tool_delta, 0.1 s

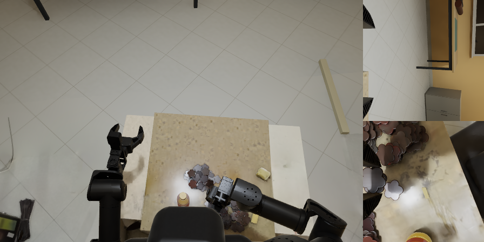R 126 1184 239, -3 100 3, -89 -4 45, 39. L -250 1002 543, 12 25 96, 99 -1 -12, 94. Camera 1244, -2 87 49, 100 2 0

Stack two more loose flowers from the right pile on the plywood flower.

R508512511502500507490
